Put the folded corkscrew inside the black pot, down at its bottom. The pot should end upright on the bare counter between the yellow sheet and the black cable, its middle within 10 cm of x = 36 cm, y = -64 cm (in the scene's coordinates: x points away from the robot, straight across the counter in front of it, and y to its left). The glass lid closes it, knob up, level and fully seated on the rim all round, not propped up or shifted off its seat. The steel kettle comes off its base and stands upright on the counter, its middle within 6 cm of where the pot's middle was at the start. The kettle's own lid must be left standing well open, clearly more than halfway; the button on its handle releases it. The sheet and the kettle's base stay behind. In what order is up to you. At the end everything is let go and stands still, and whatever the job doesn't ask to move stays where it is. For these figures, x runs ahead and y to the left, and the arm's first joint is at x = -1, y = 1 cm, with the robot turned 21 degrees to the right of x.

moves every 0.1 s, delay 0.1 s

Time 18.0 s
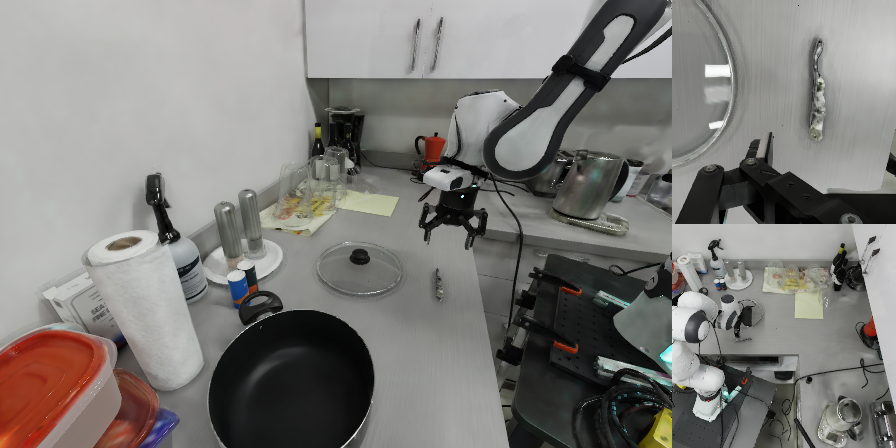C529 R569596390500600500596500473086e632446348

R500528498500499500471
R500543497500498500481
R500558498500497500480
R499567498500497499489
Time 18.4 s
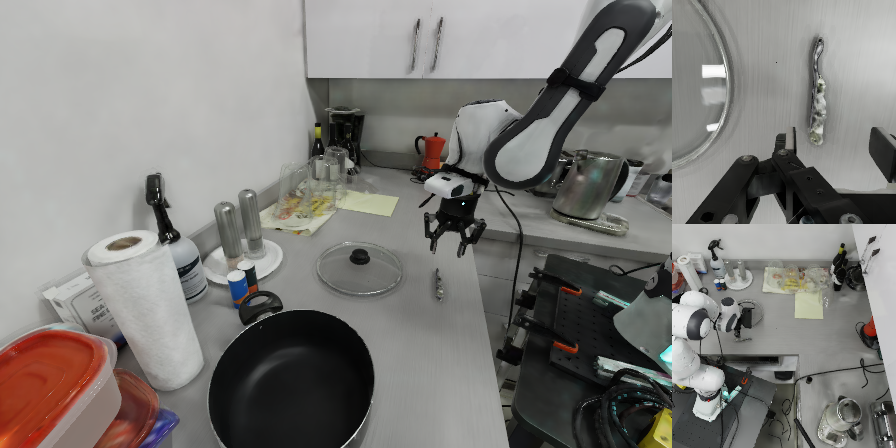C529 R570602390499600500596501473056e628448350

R497564498499497499491
R495558499
R492543502
R492530504
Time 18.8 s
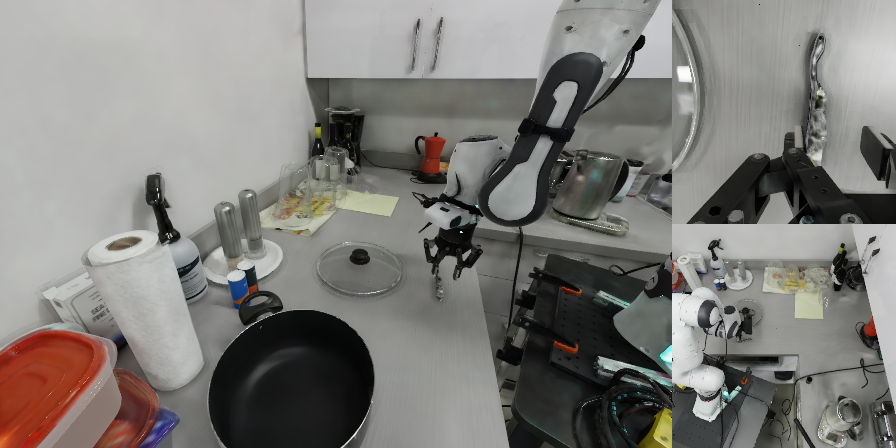C529 R571618388500600501597500475045e615455358

R492521504
R493515503
R493511502
R494508501
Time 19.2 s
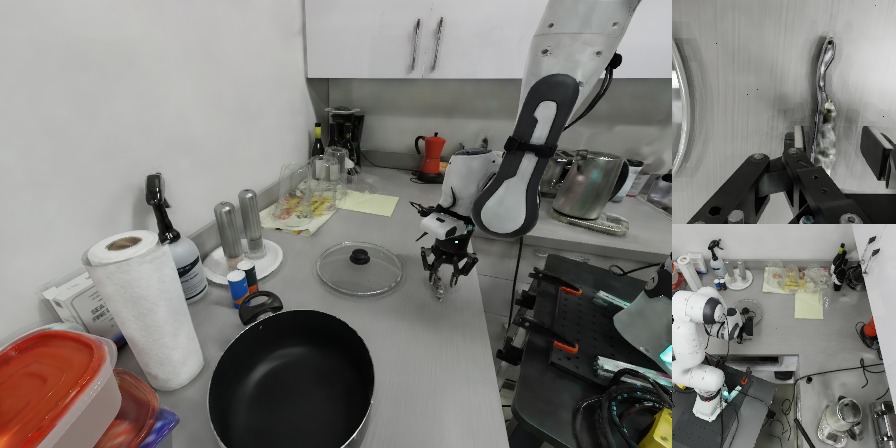C529 R571623389501600501597500476045e609459361

R494507500499500501460
R495506500499500501460
R495506500499500501460
R496506500499499500467
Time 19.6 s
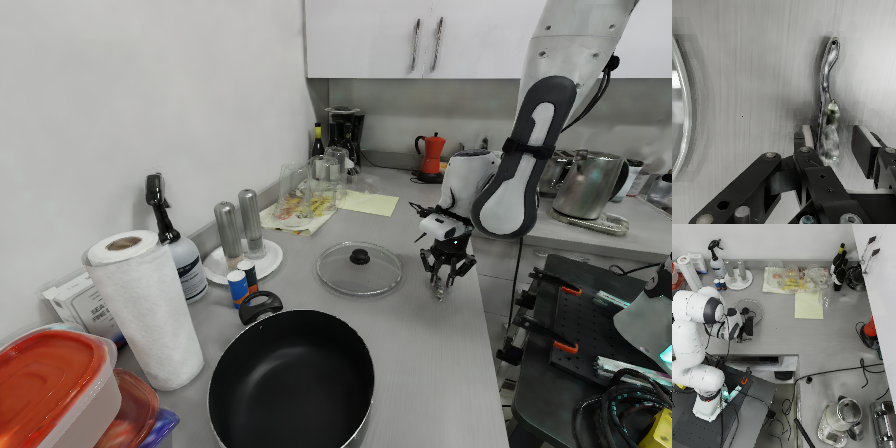C529 R570624389500600501597500475028e609460362

R497505501499499500476
R498503500500500500483
R500503500500500500484
R501503499500500499484
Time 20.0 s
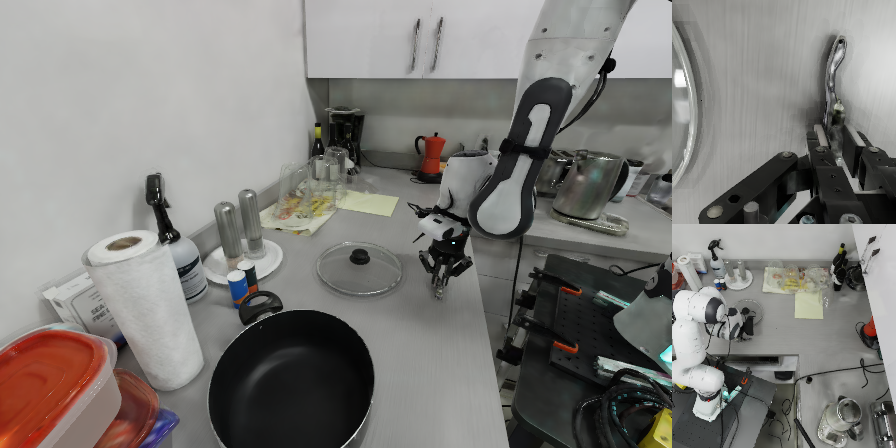C529 R569624389499600500597501476016e609460362

R501503499
R501503499
R501503499
R501503499
R501498499
R501492499
R501475499
R501458499
R498433496500498499490
R497412493500496500490
R489402481501494500490
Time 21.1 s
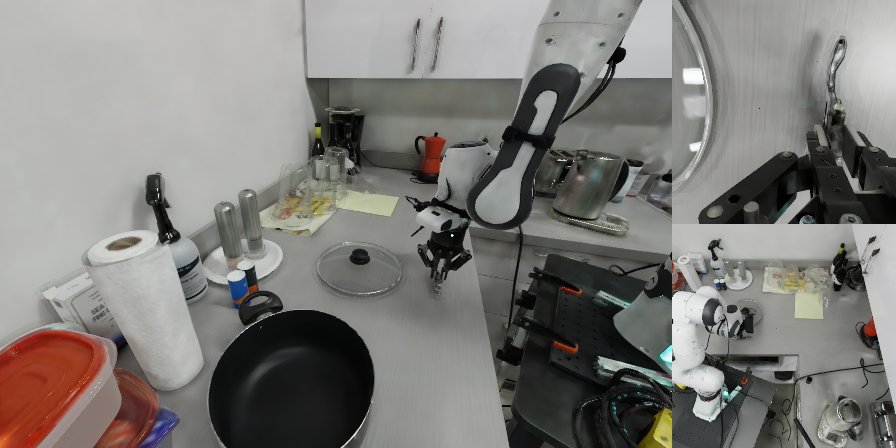C529 R567617390500600499597500476016e614456359

R484400470501492500490
R473416454501491499490
R465434444501492499490
R455457438501494498490
